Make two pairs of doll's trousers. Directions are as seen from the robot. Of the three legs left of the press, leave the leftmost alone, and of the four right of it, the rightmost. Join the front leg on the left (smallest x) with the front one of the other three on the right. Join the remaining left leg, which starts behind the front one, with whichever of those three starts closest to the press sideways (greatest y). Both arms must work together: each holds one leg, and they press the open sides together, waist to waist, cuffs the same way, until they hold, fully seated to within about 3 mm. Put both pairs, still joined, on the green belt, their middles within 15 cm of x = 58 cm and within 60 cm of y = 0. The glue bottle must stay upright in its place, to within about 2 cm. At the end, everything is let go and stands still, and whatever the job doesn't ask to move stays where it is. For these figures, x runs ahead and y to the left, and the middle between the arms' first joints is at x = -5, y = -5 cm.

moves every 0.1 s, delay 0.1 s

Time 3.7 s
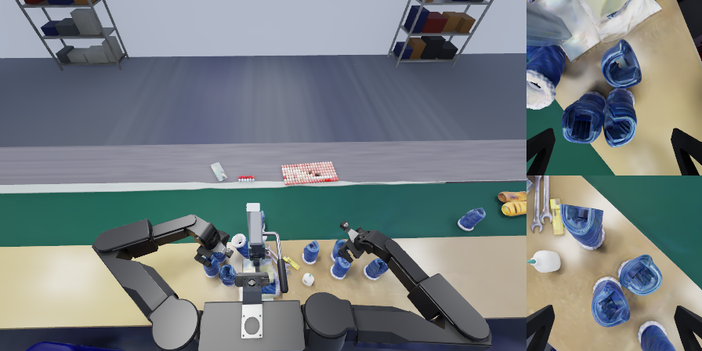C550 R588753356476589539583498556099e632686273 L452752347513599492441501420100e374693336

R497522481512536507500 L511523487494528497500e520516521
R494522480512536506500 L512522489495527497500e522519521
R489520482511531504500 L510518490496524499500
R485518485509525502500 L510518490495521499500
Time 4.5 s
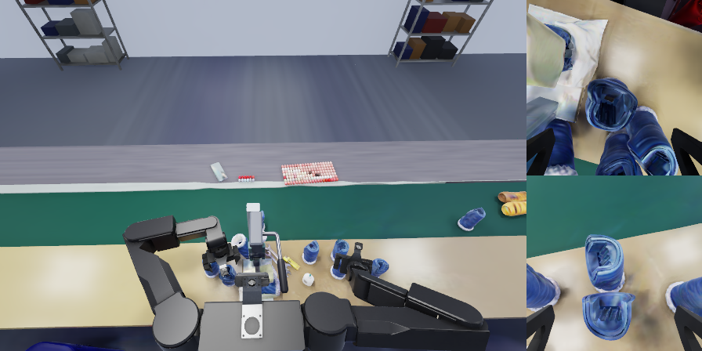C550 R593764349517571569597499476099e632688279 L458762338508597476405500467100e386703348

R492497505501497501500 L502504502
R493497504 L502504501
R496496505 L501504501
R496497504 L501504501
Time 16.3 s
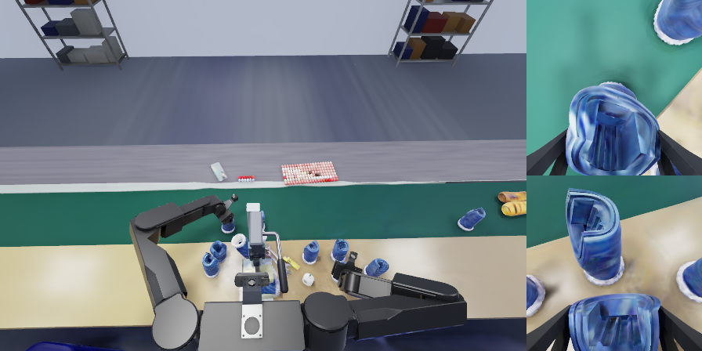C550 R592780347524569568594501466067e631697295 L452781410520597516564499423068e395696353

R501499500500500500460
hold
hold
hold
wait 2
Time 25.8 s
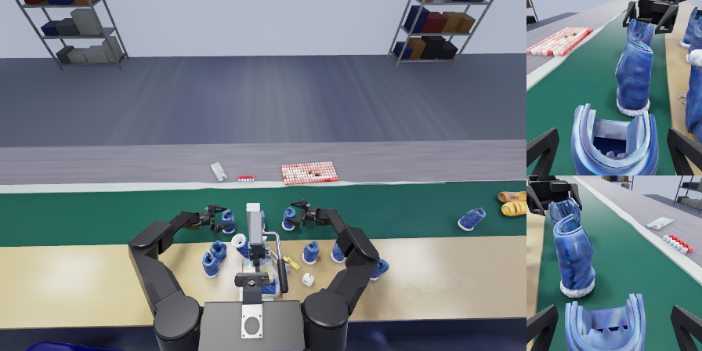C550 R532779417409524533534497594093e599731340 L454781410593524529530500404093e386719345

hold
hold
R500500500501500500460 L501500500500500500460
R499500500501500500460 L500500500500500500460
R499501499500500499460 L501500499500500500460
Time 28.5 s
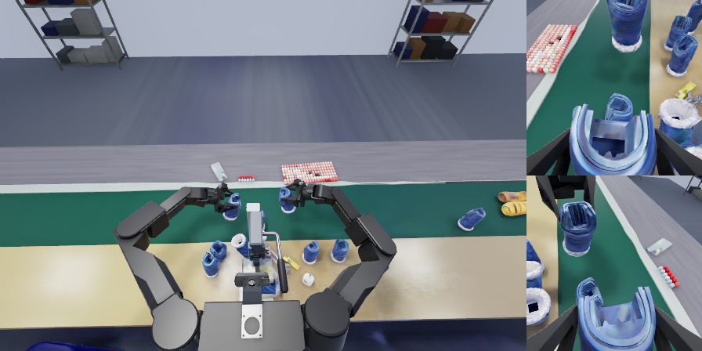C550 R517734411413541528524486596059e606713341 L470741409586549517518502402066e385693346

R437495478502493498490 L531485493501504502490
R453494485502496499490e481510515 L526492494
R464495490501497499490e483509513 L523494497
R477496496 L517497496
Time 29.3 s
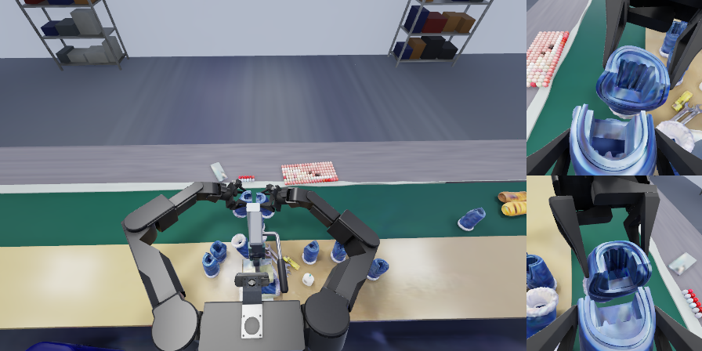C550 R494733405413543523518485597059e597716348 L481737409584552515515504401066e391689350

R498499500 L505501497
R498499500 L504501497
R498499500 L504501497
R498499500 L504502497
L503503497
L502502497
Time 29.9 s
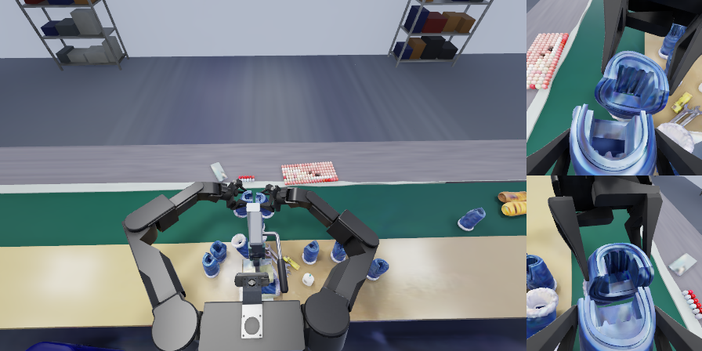C550 R494733405413543523518485597059e597716348 L482737408585551515515504401066e391690350

hold
hold
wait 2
R499502500501499500490 L500497501499501500490
R499504499501498500490 L501495501
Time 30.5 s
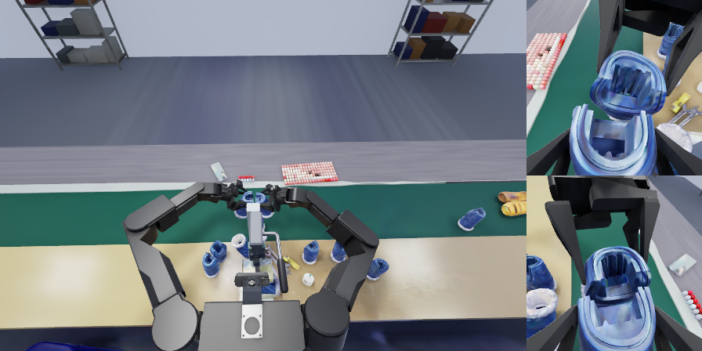C550 R494733405413543524518484597059e596716348 L483737407585550512513502401066e391690351

R499503500 L502496504
R499502502 L500496506
R498501503 L501496505
R496501502 L503496505
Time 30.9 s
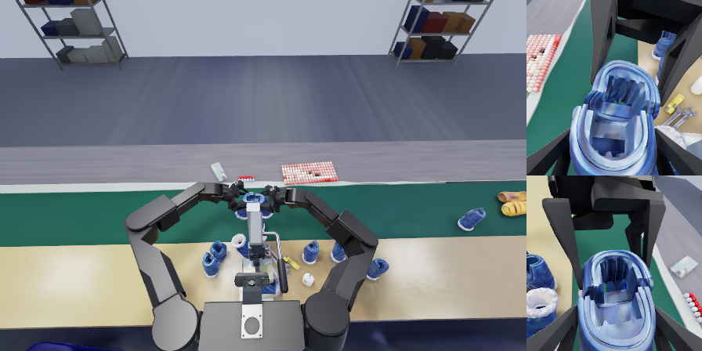C550 R493734404412543522517484597059e596717348 L484737406586550511512501401066e392690351

R494501501 L505496504
R493500501 L506497503
R492499501 L507497502
R492499500 L507497502500501501490
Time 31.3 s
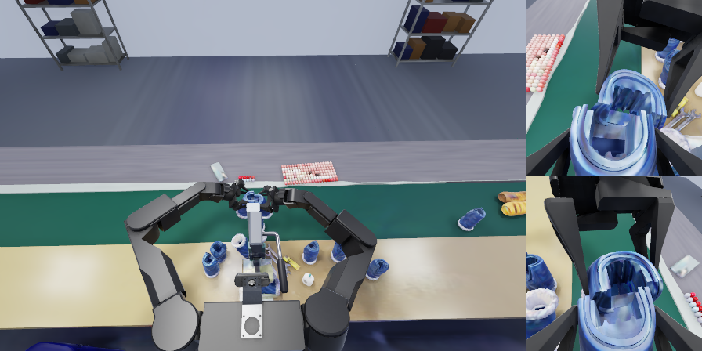C550 R492735405413543522517484597059e595717349 L485737408585551513514502401066e393690351

R492499500501499501490 L507497501
R492498499502499501490 L508497500499501500490
R491498497500499501490 L508497498500502500490
R491498496498498501490 L508497497502502500490
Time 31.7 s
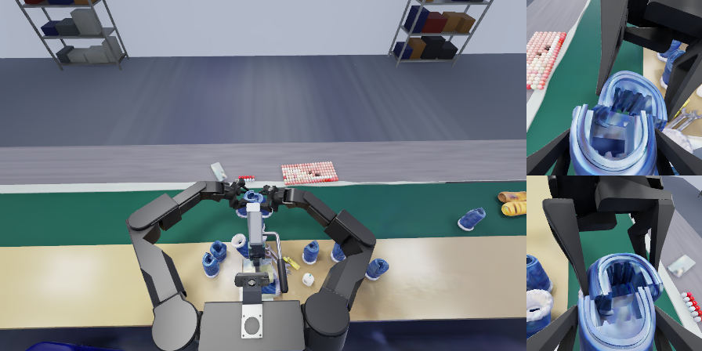C550 R491735406413543524518483597059e595718349 L485737409585551514516501401066e393690352

R491498495497498501490 L508497497503502500490
R492497497497498501490 L508497495504503500490
R492498496 L508496495502503500490
R494497498501498501490 L507495496499502500490
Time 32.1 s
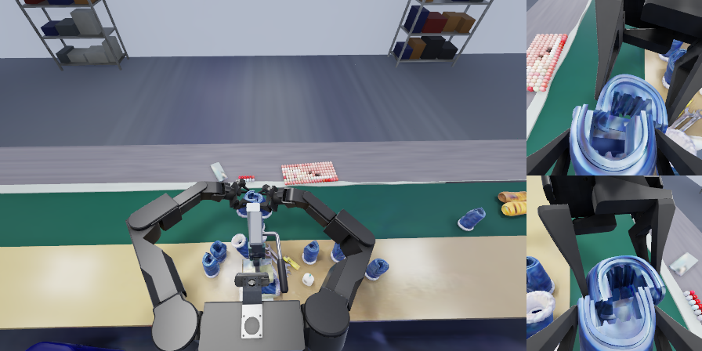C550 R491735406413544523519485597059e594718350 L485737409585551514515503401066e393690352

R496497498 L504496497
R498497498 L502496497
R501497498501500501490 L500497497
R503497498 L498497498500500500490
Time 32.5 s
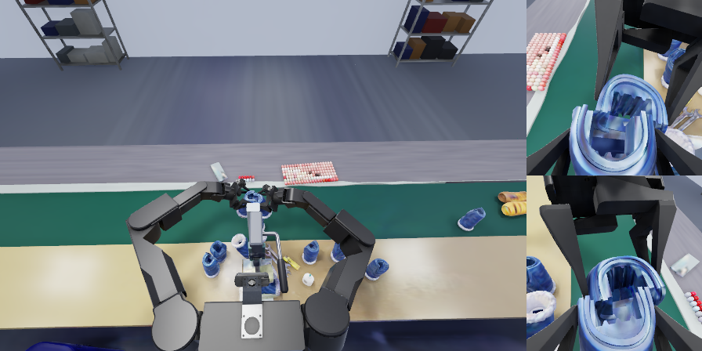C550 R491735405413543522518485597059e594718349 L485737409585551514514502401066e393690352

R502498497 L498497498
R502498497 L498497498
R501498498 L497497499
R501498498 L497497499
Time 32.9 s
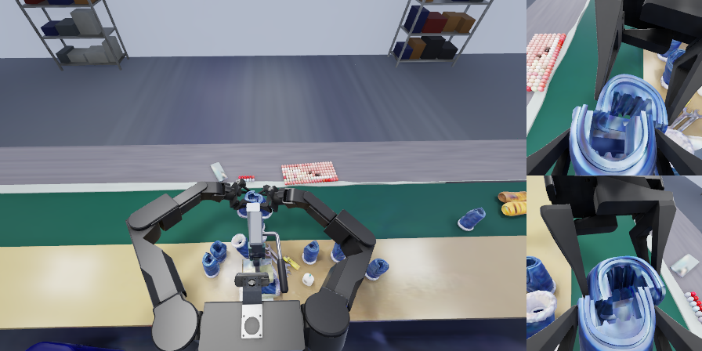C550 R491735405413543523518485597059e595718349 L486737409585551514515502401066e393690352

R501498498 L497497499
R501498498 L497497499
R501499498 L498497499
L499497500
L499498500
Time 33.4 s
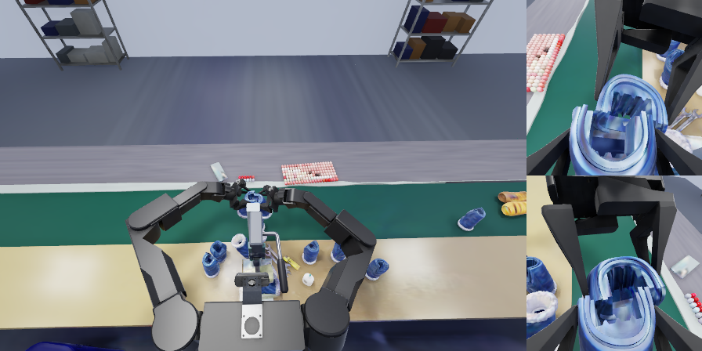C550 R491735405412542522518485597059e595718349 L486736408585551513514502401066e393690352

L499498501
L499498501
L499498501
hold
R501499501500501500539
R501499501500500500539
R500500500500500500533
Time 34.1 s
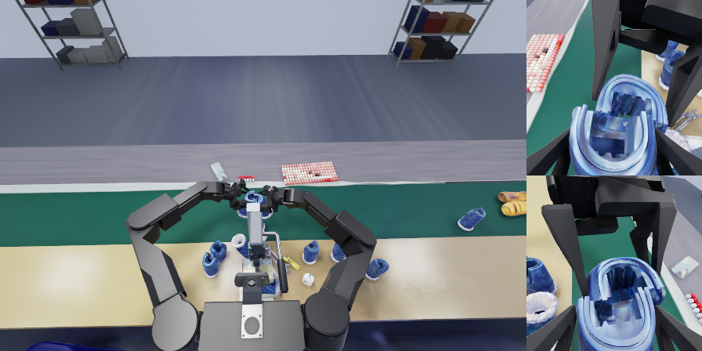C550 R491734404412542523517484597084e595718349 L486736407585551512513502401066e393689352

R501501503500501500512 L498502503
R501501502 L498502504
R501502502 L498501503
R501501501 L498501503
R504500500 L497501502
R507498499 L496501503
R518493496 L486501509500496500490
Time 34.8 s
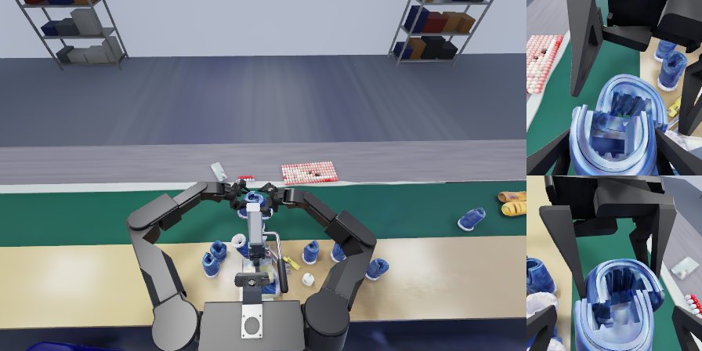C550 R491734404412542523517484597095e596717348 L486736407585551512513502401066e393689352

R529487494500501499500 L476501516500493500490
R541485489500504498500 L457501526500488500490
R546485484500507497500 L447501532500486499490
R548500474498512496500 L440501535500484499490
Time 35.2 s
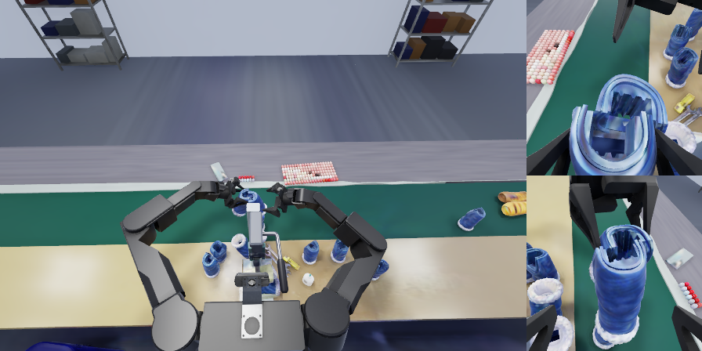C550 R503731402414545525521485597095e604714342 L477736412584551519521502402066e389689349

R547512469496515495500 L438502537500483500490
R542529459493516495500e535507447 L438502536499484499490e484510489
R539535458492519495500e530507447 L438503537499484499490e488512492
R538537456492519496500 L438505538499482498490
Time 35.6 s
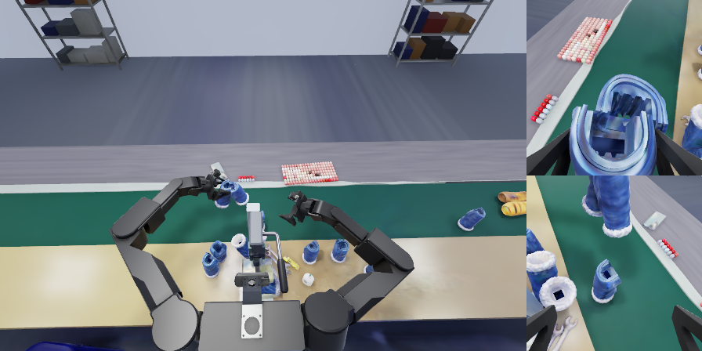C550 R525737394428553545546488588095e619712323 L454734425578551536540503408066e383690344

R538534456493519496500 L437513534498483499490
R540534458492520496500 L447522527498486498490
R538535457490519497500 L454532524498487499490
R533533461491517498500 L470551514497492500490
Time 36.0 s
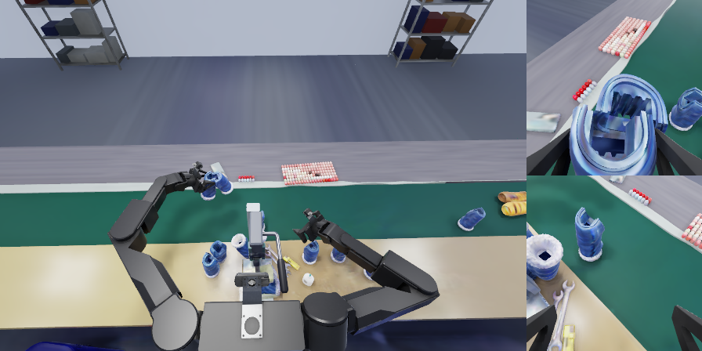C550 R544750382449561560573493569095e628710305 L433736437571548551557503418066e382693344

R529532464491515498500 L482563508497495500490
R518525472492509499500 L497572503497498500490
R511518479494505500500 L507575499497500500490e520542514
R504510489496503501500 L506568498496500500490e521539512
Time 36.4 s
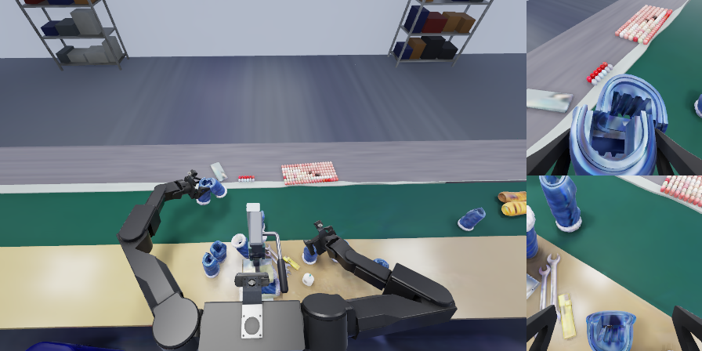C550 R555759372463567564585496553095e631704296 L425755441568548556562504421066e385702346

R500507491497500500500 L503558499497499498490
R498505494 L500540502
R499505494 L500530502
R499506494 L501524499
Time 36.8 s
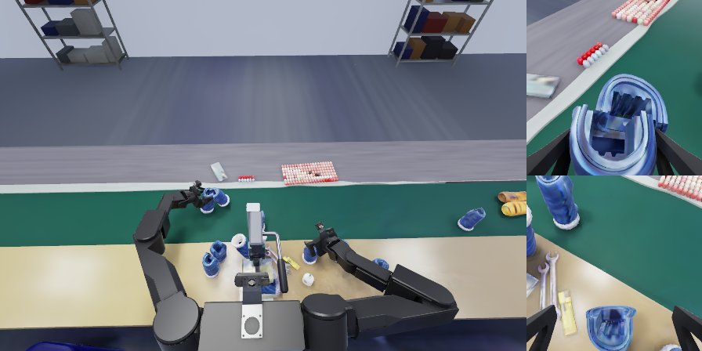C550 R556760371463567564585497552095e631704295 L426772441569547555562503421066e391712350

R500505494 L502523496497499501490
R500504496 L503521494497500501490
R501502498 L505516494
L505514495
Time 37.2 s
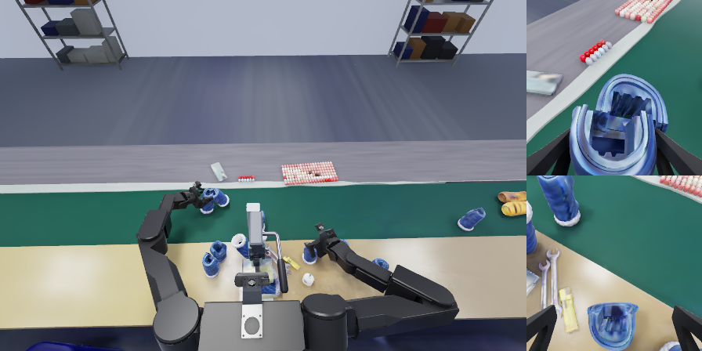C550 R556761370464568563585497552095e631704295 L425775441568548556563502422066e393713351

L505514495
L505514495
L505514495
L504512496
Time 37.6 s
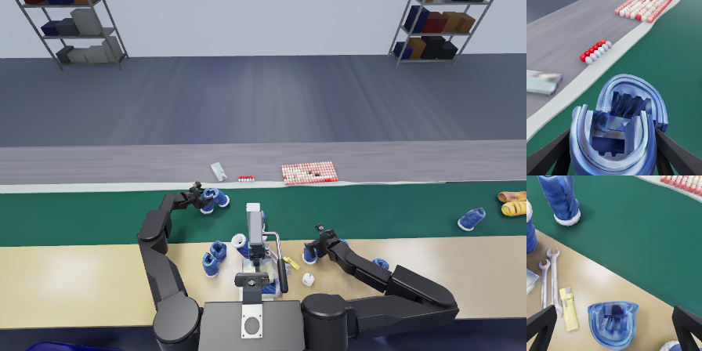C550 R556761370464568563585497552095e631704295 L426776441568548555562502422066e393714351

L502506498
hold
hold
hold
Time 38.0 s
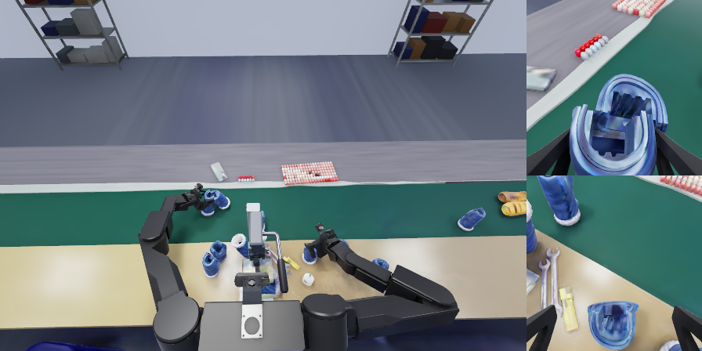C550 R556761370464569563585497552095e631704295 L426778440568549555562501422066e394715351

L500500500500500500525
L501500500500500500525
L501500500500500500522
L501500499500500500505
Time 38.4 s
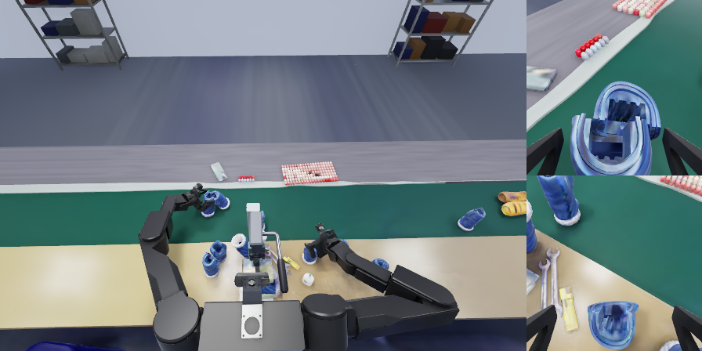C550 R556761370464569563585497552095e631704295 L426778440568549555562501422087e394715351

hold
hold
hold
L497498497
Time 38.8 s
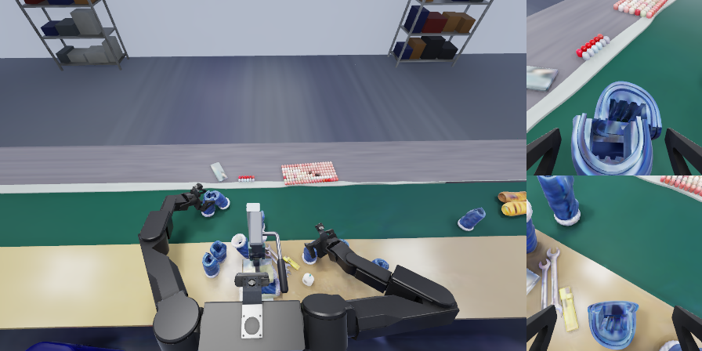C550 R556761370464569563585497552095e631704295 L426778441568549555562501422089e394715351

L494496496
L485488490
L474480487499499501500
L469463484498499503500
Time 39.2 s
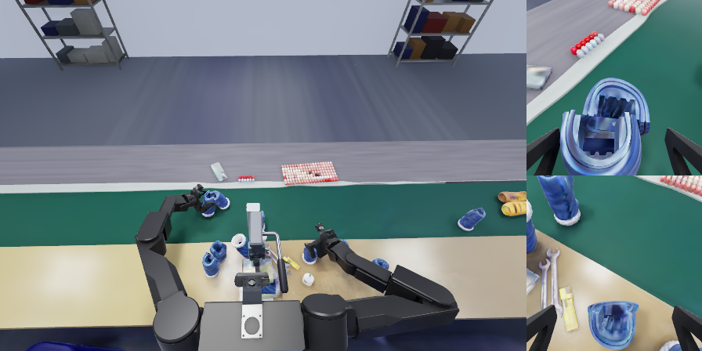C550 R556761370464569563585497552095e631704295 L425778437568551553561500421089e390713349

L474445487498499505500
L485427491499502507500
L492424492497504508500
L501438486498511507500
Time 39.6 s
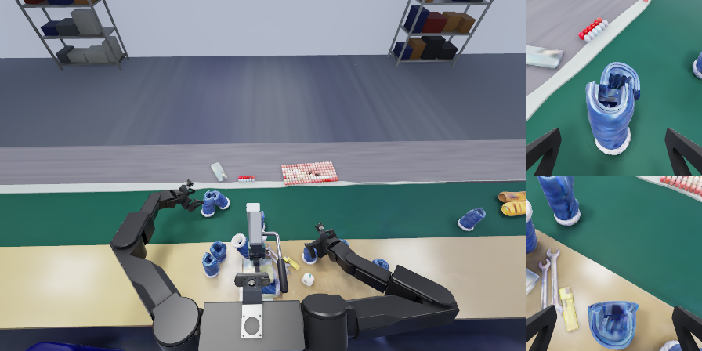C550 R556761370464569563585497552095e631704295 L415758430561564546561498421089e378701340

L503455479499517507500
L505482469499525507500
L510493464500531504500e507500507
L514499467501532501500e510516511
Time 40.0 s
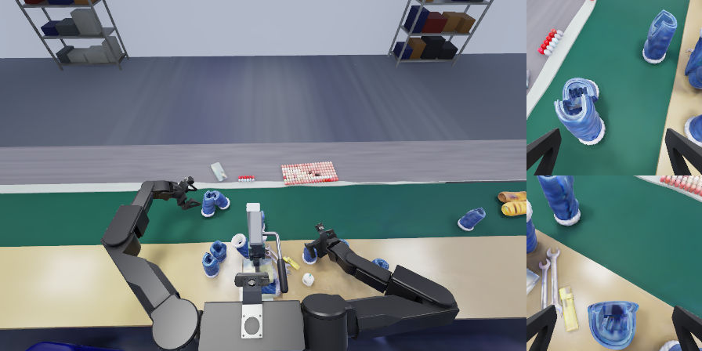C550 R556761370464569563585497552095e631704295 L418749414567573517525500403089e378694340

L528500466502536496500
L534508461499538495500
L533505450499545500500e522466514
L540497444501552500500e526455515
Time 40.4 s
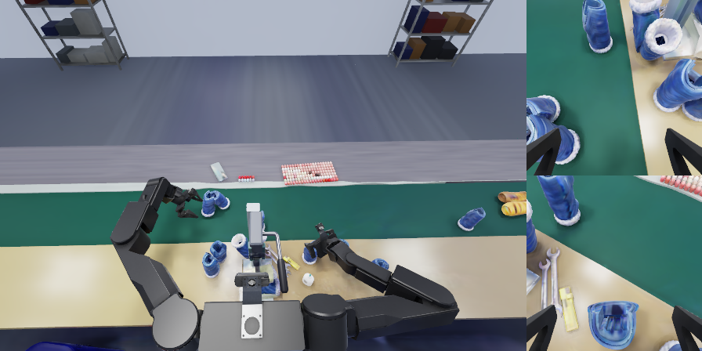C550 R556761370464569563585497552095e631704295 L424754403571570491487501401089e382694343

L540499438500554503500e529457515
L531509441499548504500
L524512446499543503500
L522508453499538502500
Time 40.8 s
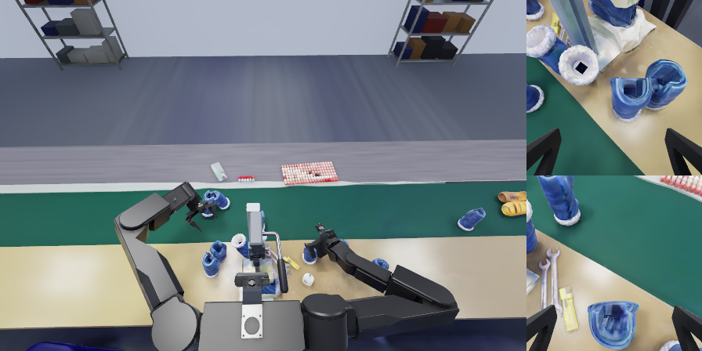C550 R556761370464569563585497552095e631704295 L438758379545571445422501438089e392682349

L522502461500534501500
L516499473501524501500
L510498482500516501500
L504497493501508500500
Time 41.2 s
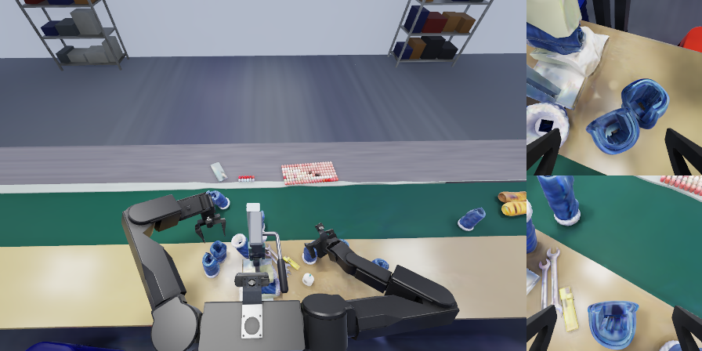C550 R556761370464569563585497552095e631704295 L445760367522570432405500469089e397680352

L502496499502503500500
L501495502
L501494502
L501494503
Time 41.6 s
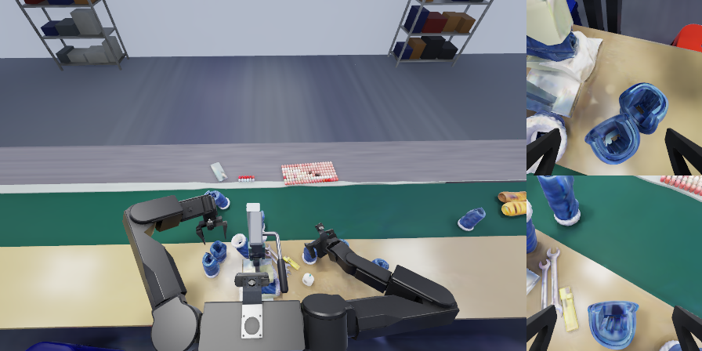C550 R556761370464569563585497552095e631704295 L445760366521570432404500471089e398680353

L500494503
L500496502
hold
hold
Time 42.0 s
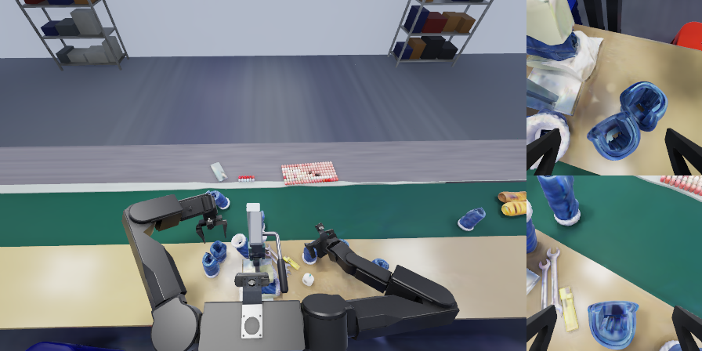C550 R556761370464569563585497552095e631704295 L445759367521571432404501471089e398679352

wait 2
R500511500 L500511501500499500500
R501522501 L499523502500498500500
R501532501 L499533501498497500500
R502535505 L500541498497497500500
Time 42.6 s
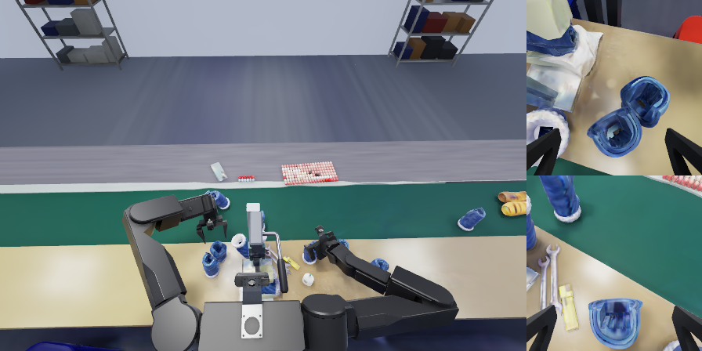C550 R556767369463568563585498552095e631706296 L445764367521572434404501471089e398682353

R501531505 L501536499497498500500
R502528504 L502529499
R502519504 L500522501
R500515503 L500519499
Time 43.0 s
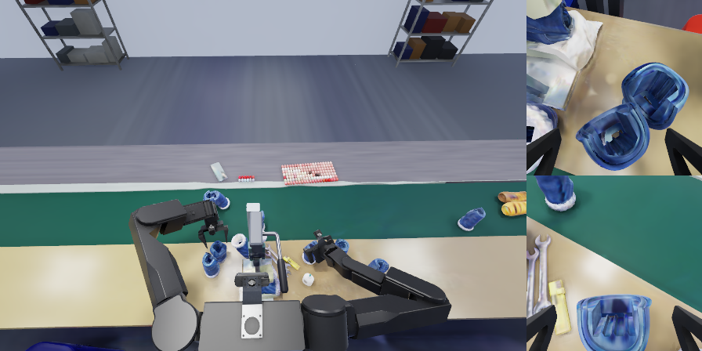C550 R557776370463569563585498552095e630710298 L445773367522571433405501470089e399688355

R500507504 L500513499
R499504504 L501509499
R500502503 L500508499
R500502503 L500508499
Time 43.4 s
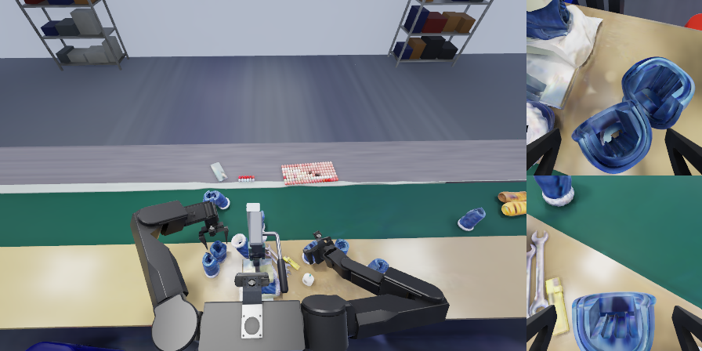C550 R557779370464569563586498552095e629711299 L445775367522571433405501470089e399690355

R500502503 L500507499
R500502503 L500507499
R499502503 L501506499
R499501502 L501503500
hold
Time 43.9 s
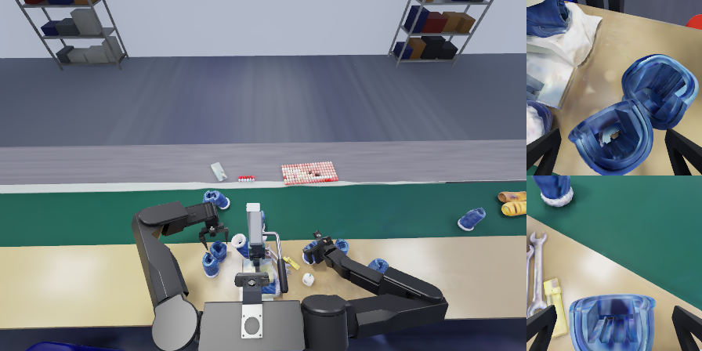C550 R556779370464569563586498552095e629712299 L445777367522570432405501469089e400691356

hold
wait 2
R500500500500500500460 L500500500500500500460
R500500500500500500460 L500500500500500500460
R500500500500500500460 L500500500500500500460
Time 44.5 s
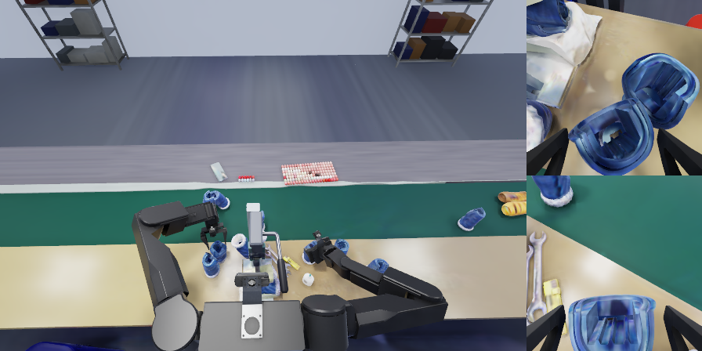C550 R557779371464569563586498552074e629712299 L445777367522570433405500469073e400692356

R500500500500500500460 L500500499500500500460
R500500500500500500460 L500500500500500500460
R500500500500500500460 L500500499500500500460
hold
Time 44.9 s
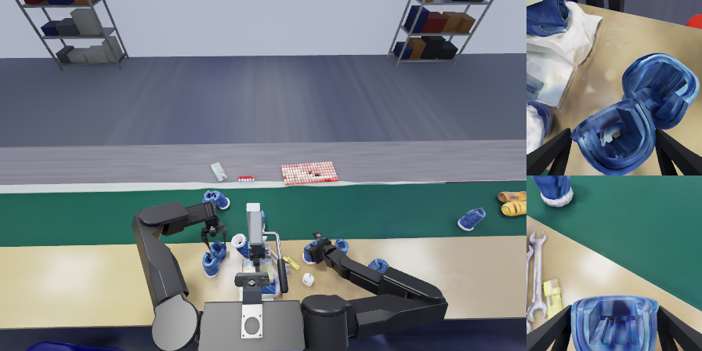C550 R557779371464569563586498552067e629712299 L445777367522570433405501469070e400692356

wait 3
R496490506500497500490 L500491505500496500490
R493481511500494500490 L500481510500492500490
R486476528502490501490 L501477525501483500490
R479474542503486501490 L499476540503476500490
R472480557504482501490 L496481558505467500490
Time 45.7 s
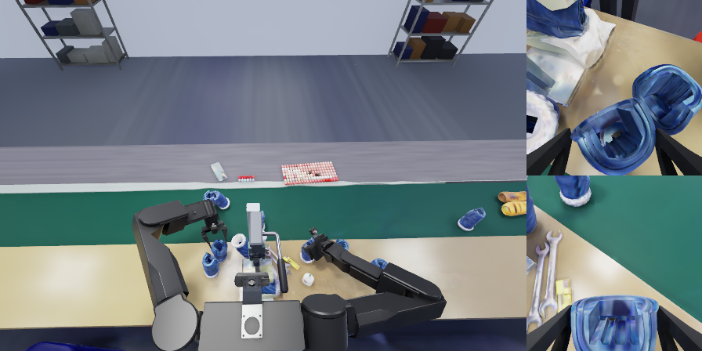C550 R551776374456571555577499564067e628713303 L447774370531568434410498456070e399692356

R470487563503479502490 L495487564504460500490
R474494567503480501490 L493496563503458500490
R478498567502481500490 L493506555501459499490
R485507555501484499490e465514550 L494512543500466499490e496523498
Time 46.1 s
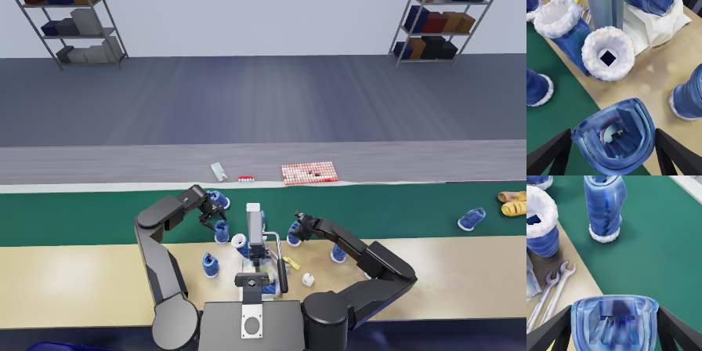C550 R533772395435568533544499590067e616722324 L447771395560572466451500413070e397696355

R490514546501488499490e466512542 L494512535500472498490e496519498
R498517529500494501490 L490515522501482501490
R504512522501499500490 L493516511500489499490
R507508511 L496513503499495500490
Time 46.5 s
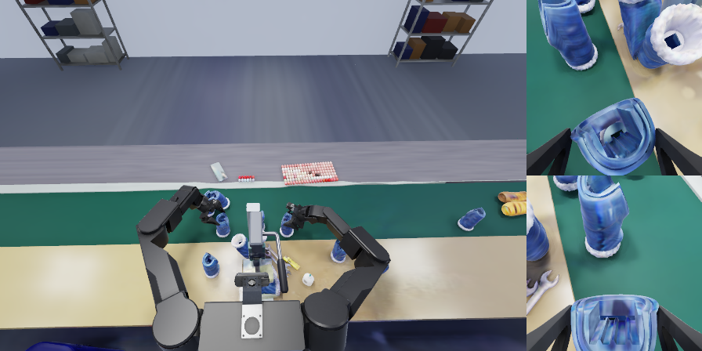C550 R528779406431569523530498595067e606726337 L447777403568571483476500403070e396704354

R505505506 L496507503
R501501502 L496501503
L497501502e501495501
L497501501e501495501
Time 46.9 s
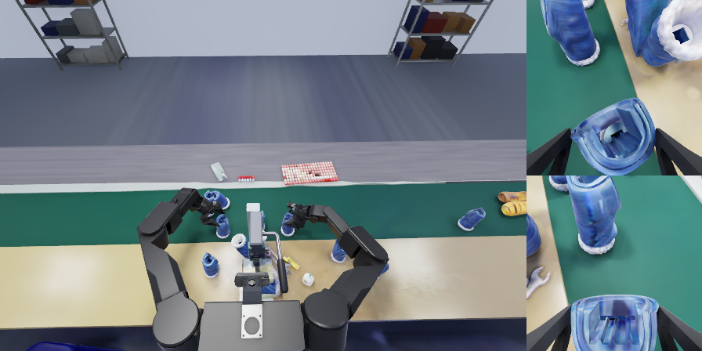C550 R529781407431569524531498595067e605726337 L447779404570570485478501402070e396706354

L494501501
R501500502 L494500502
L494500502
L495501501
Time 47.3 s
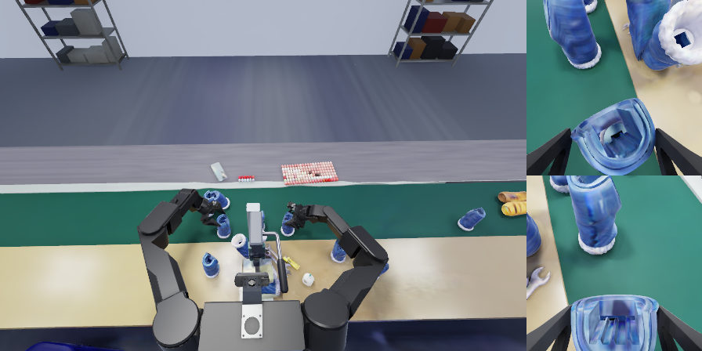C550 R529781407431568524531498595067e605726337 L447779404570569485478500402070e396705354

L496501501
L497500501
L498500501
hold
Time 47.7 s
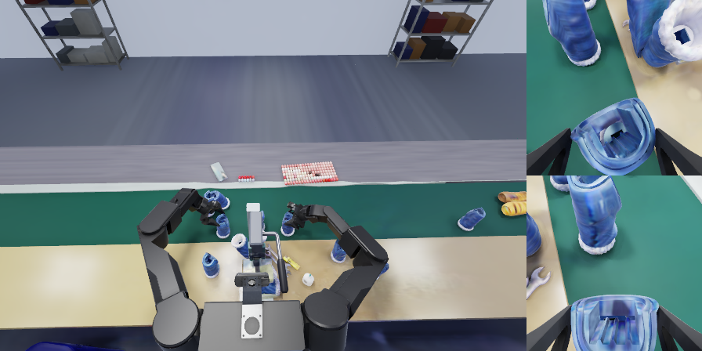C550 R529781407431568524531498595067e605726338 L446779404569570485478500402070e396705354

hold
hold
R500500500500500500528 L499500500501500500525
R500500500500500500528 L500500500501500500525
R500500500500500500524 L501500499500500499521
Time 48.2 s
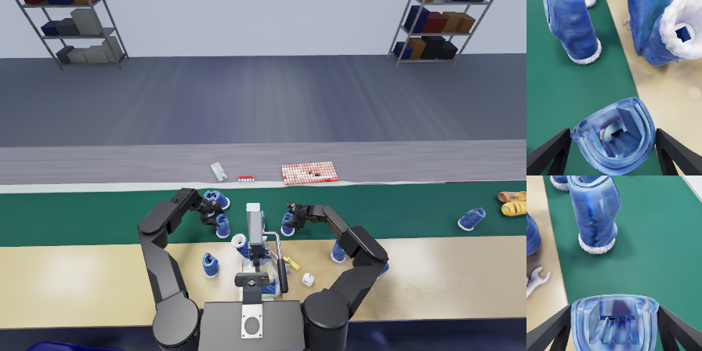C550 R530781407431569524531498595079e605726338 L445779405568571485478500402080e396705354

R498497499500499501505 L505496499
R498497499 L503497500
R498497500 L503498500
R498498501 L502498500
R498498500
R499498500 L502499500500499499500
R500499500501501503500 L502501500499493494500
